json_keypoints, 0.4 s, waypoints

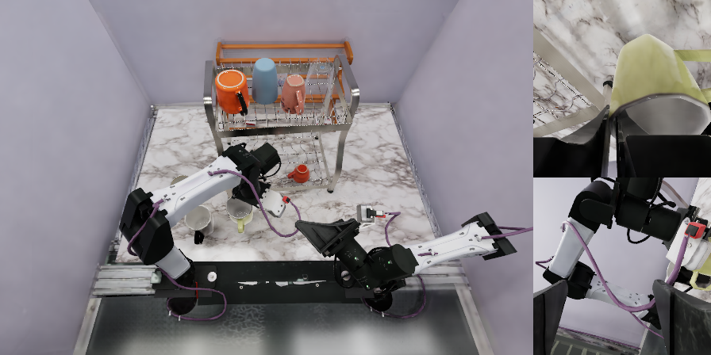R 74 -49 307, 75 63 19, 34 -13 -93, 87. L 224 105 129, 1 -9 -100, -89 46 -5, 8. Camera -113 42 855, 49 -1 -87, -1 -100 0
{"right": {"points": [-15.6, -125.2, 284.0, 56.3, -42.4, 356.4, 92.7, -56.0, 256.8]}, "left": {"points": [223.5, 116.0, 248.3, 212.1, 111.9, 128.1, 236.9, 99.0, 129.5]}}

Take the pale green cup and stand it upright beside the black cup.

{"right": {"points": [-15.3, -122.7, 271.6, 54.8, -34.3, 339.2, 94.1, -56.3, 241.3]}, "left": {"points": [218.8, 126.2, 239.9, 203.9, 126.8, 120.4, 221.3, 117.1, 119.9]}}
